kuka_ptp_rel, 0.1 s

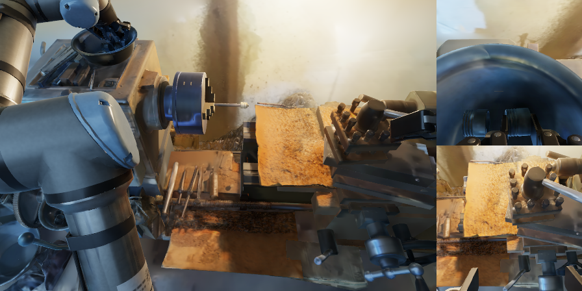R joints -73 -54 -111 -76 81 17, 383 -315 435, 50 -2 -87, -3 -100 0, 88. L joints -71 -132 -42 -74 85 17, 869 383 322, 37 4 -93, 1 -100 -4, 26. Camera 89 -4 758, 63 5 -77, 6 -100 -2

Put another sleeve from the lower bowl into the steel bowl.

L: GRIP(39.5)
